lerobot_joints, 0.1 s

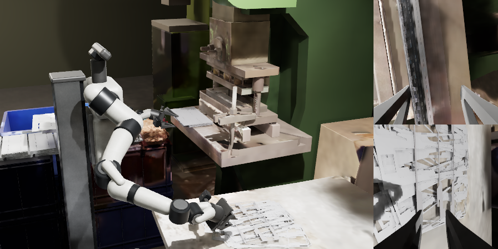R joints 44 60 53 -87 -11 -49 -36, 314 -545 78, 78 21 -58, 62 -14 77, 26. L joints 37 32 41 -131 -41 -39 -28, 419 291 160, 88 -39 -28, -25 13 -96, 57. Camera -335 -1691 915, 36 87 -34, 92 -38 0
{"right_j1.pos": 43.5, "right_j2.pos": 59.5, "right_j3.pos": 52.6, "right_j4.pos": -87.2, "right_j5.pos": -11.0, "right_j6.pos": -49.3, "right_j7.pos": -36.0, "right_grip.pos": 28, "left_j1.pos": 36.7, "left_j2.pos": 32.2, "left_j3.pos": 40.9, "left_j4.pos": -130.9, "left_j5.pos": -41.4, "left_j6.pos": -39.4, "left_j7.pos": -28.4, "left_grip.pos": 63}

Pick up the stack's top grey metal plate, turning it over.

{"right_j1.pos": 43.5, "right_j2.pos": 59.5, "right_j3.pos": 52.6, "right_j4.pos": -87.2, "right_j5.pos": -11.0, "right_j6.pos": -49.3, "right_j7.pos": -36.0, "right_grip.pos": 29, "left_j1.pos": 39.2, "left_j2.pos": 32.7, "left_j3.pos": 43.0, "left_j4.pos": -131.5, "left_j5.pos": -39.2, "left_j6.pos": -41.2, "left_j7.pos": -29.3, "left_grip.pos": 62}
